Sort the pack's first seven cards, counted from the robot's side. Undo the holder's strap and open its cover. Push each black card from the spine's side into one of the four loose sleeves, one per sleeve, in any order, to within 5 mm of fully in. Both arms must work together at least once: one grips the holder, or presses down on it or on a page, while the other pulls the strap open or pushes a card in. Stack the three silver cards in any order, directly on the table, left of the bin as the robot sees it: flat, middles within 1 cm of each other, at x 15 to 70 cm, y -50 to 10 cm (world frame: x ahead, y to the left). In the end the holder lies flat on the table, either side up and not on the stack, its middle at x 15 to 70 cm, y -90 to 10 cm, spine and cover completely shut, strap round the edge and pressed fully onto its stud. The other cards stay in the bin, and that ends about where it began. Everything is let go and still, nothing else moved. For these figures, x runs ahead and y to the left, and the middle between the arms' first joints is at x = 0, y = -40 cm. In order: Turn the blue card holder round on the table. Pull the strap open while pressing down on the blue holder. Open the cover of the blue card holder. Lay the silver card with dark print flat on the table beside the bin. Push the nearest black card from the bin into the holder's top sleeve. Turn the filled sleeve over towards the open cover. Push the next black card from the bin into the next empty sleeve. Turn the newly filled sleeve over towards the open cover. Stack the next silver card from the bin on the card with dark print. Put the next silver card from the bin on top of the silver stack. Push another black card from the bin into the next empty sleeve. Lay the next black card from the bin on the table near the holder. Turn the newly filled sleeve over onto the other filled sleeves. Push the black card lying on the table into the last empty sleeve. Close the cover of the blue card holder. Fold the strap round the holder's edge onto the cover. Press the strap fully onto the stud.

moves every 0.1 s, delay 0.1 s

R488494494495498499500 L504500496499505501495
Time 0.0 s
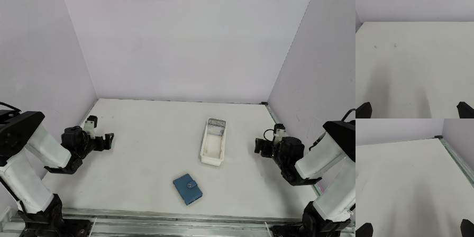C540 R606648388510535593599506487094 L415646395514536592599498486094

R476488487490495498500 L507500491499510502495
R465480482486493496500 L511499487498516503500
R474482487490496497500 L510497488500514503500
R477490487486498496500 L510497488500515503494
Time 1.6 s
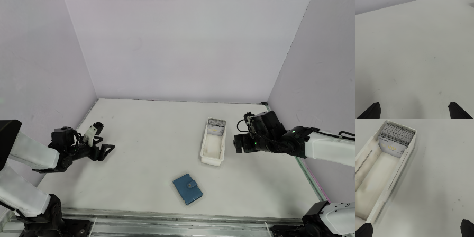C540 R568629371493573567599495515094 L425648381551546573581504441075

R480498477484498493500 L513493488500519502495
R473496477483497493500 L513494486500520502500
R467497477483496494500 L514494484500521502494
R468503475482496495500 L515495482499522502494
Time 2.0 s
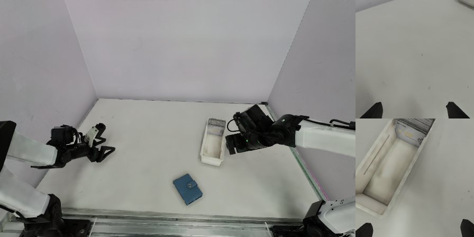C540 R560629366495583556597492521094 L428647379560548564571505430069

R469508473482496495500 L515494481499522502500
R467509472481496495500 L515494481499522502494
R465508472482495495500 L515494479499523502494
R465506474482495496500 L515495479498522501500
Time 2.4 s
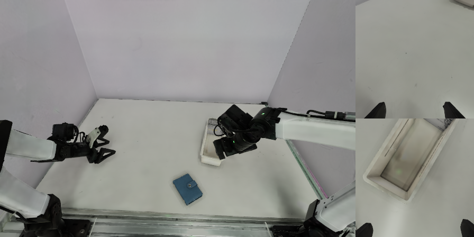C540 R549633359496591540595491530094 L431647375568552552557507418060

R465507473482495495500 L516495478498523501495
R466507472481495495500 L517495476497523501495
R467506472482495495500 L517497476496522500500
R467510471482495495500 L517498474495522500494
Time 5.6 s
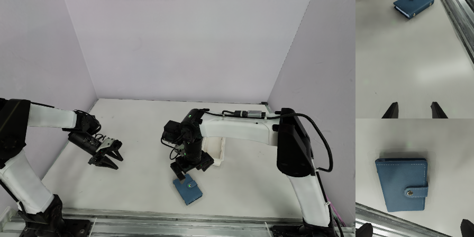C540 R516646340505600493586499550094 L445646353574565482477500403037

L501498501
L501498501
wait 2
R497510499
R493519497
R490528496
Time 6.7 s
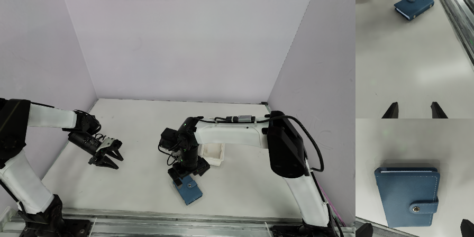C540 R513655339505600493586499552094 L446646353575564482477500403037

R496518498
R497516498
R497516498
R498515498
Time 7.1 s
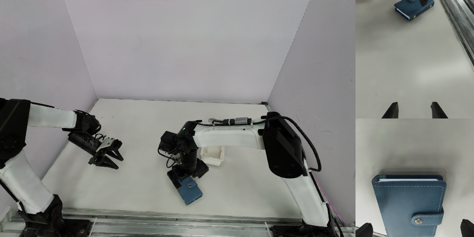C540 R513658339504600493586500551094 L446646353575564482478500403037

R499515497
R499515497
R499515497
R499512497
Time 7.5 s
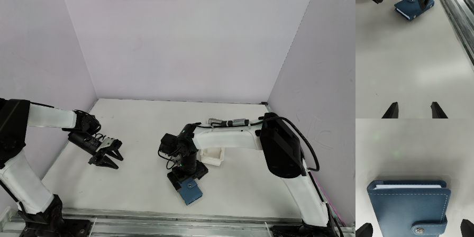C540 R512661340504600493586500551094 L446645353575564483478500403037

R499509497
R499507497
R499506497
R500506497
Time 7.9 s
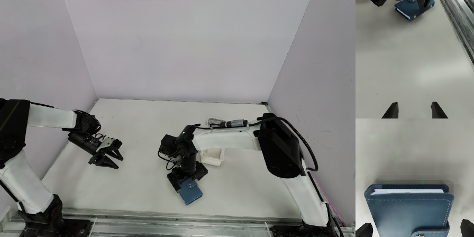C540 R512662340504600493586500551094 L446646353575564483478500403037

R500506497
R500505497
R500503498
hold
hold
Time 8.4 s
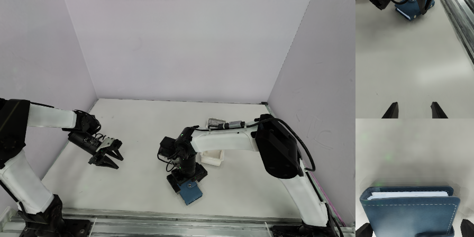C540 R512663339505600493586499550094 L446646353575564483478500403037

R500499500500499500478
R500499500500499500478
R500499500500499500485
R500499500500499500494
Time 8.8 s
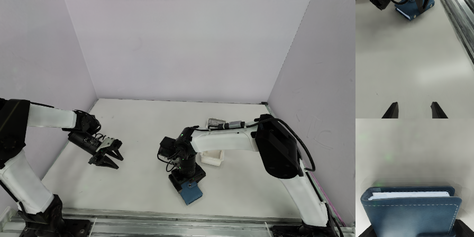C540 R512663339505600492586499550078 L446646353575564483478500403037

R500499500500499500494
R500499500500499500494
R500499500500499500504
hold
R498493500500494500500
R496487500500489500500
R494485501500483500500
R492483502500479501500
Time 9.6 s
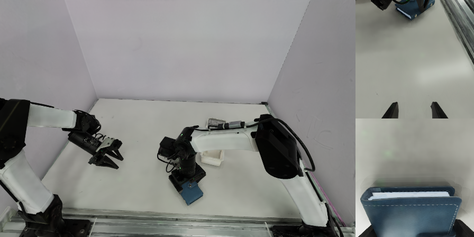C540 R512662338506599492583499556078 L446646353575564483478500403037

R492487502500475501500
R494491502500472500500
R494494502501470499500
R494495503501469499500
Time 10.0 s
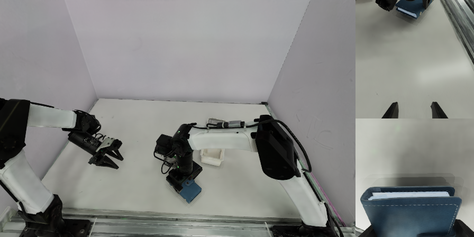C540 R509660338507599493565501576078 L446646353575564483478500403037

R494494504502468500500
R494493505501468500500
R493493505502468500500
R492493506502468500500
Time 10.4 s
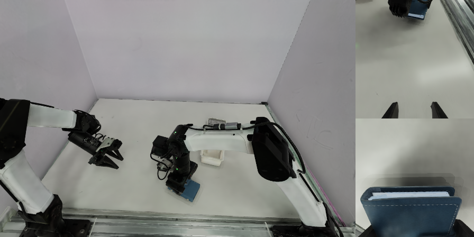C540 R507659339508600495541501591078 L446646353575564483478500403037

R493494505502468500500
R493494504501468500500
R493494505501469500500
R492494505501469500500
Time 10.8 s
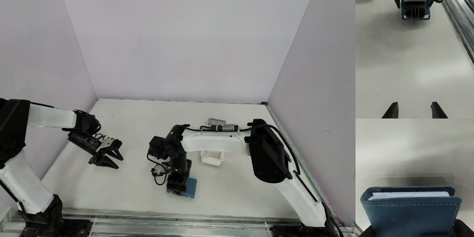C540 R505659339509600497513502599078 L446646353575564483478500403037

R493494505502468500500
R493494505502468500500
R493494505502468500500
R491495505501468501500
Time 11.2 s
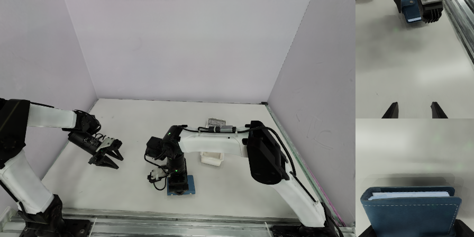C540 R503659339510600500484502599078 L446646353575564483478500403037

R491495505501468501500
R491496505501468501500
R491496505502468501500
R490496505502468501500
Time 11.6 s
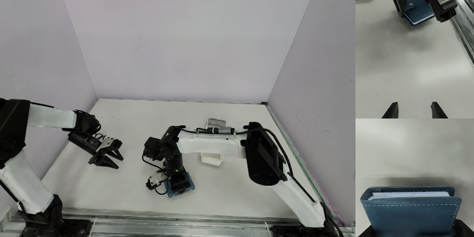C540 R502659339509600502457502590078 L446646353575564483478500403037

R489496505502468501500
R487496506502468502500
R487496506502468502500
R488495506502468502500
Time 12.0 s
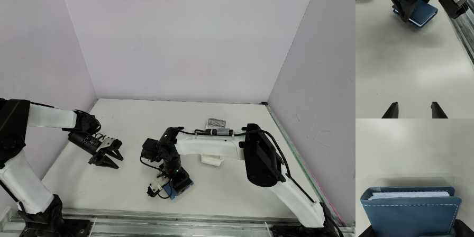C540 R500660339509600504435503576078 L446646353575564483478500403037

R487495507502468503500
R485495507502468503500
R485497507502469503500
R485497507502468503500
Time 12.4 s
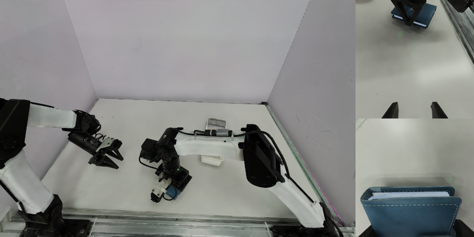C540 R498660340507600505416503555078 L446646353575564483478500403037

R486500506502469503500
R486502505502471503500
R487502505502476503500
R490504505502484502500
